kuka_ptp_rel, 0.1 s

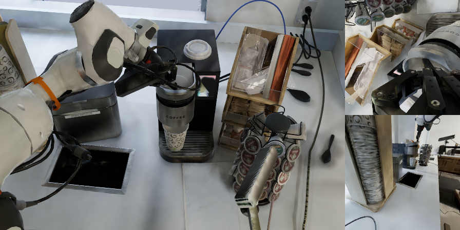R joints -5 6 -15 -94 -32 123 -11, 626 -325 365, 23 -56 -79, 2 82 -57, 0. Camera -86 -388 1039, 66 6 -75, 9 -100 0

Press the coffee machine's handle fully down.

PTP_REL {A1 -0.06, A2 -0.11, A3 -0.03, A4 -0.48, A5 0.00, A6 0.32, A7 0.16}
GRIP(0.5)
